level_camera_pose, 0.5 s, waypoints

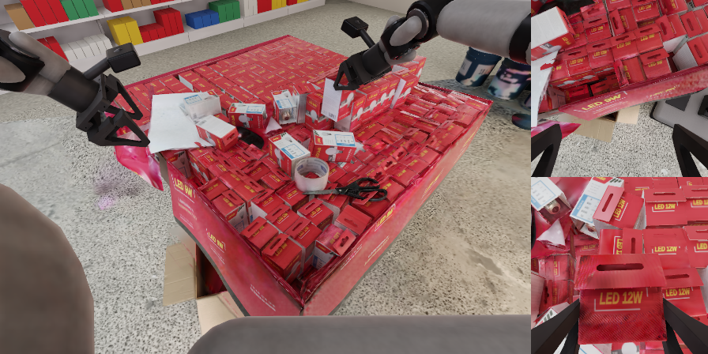R 198 319 628, -38 76 53, 81 0 59, 55. L -238 287 402, 52 82 25, 43 1 -90, 89. Base. Camera 500, -1 73 69, 100 1 0
R549580407462576553581500559055 L440572350552582525543501410089 B500500500

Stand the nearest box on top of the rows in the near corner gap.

R550576407462576553581499559053
